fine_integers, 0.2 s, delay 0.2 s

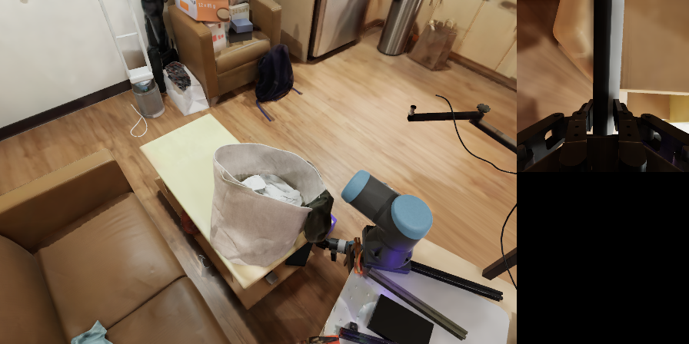R 188 -331 -627, 96 -19 -22, 22 -5 97, 22. Camera 347 519 1032, 11 -61 -79, -98 -18 0
18817,-33062,-62692,14777,12052,9671,2155

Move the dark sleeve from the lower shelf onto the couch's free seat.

18579,-33057,-62453,14777,12053,9670,7
